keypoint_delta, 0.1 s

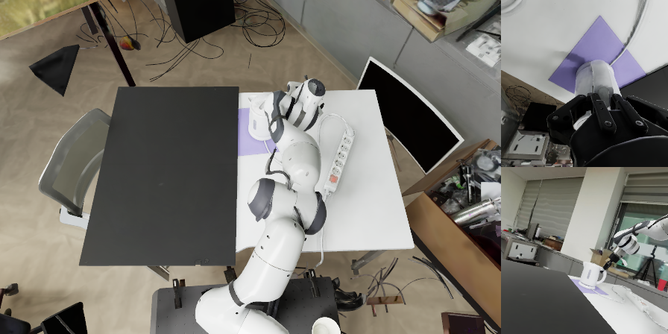R 118 1210 848, -30 92 27, -68 0 -74, 19. Camera 1359, 0 89 45, 100 0 0

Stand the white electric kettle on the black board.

R498475499486501485511501513
